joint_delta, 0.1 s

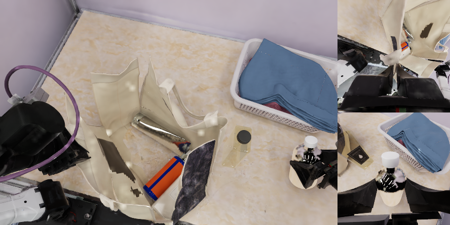R joints -36 72 32 -16 -66 -54, 282 -329 115, 71 62 -34, 65 -76 -1, 72. L joints -46 45 72 -87 -15 -82, 110 206 263, 52 -17 -84, 51 -73 46, 7. Camera -11 -4 801, 44 9 -89, 24 -97 2

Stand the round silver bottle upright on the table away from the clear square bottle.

R502535412770439638495 L500500500500500500493
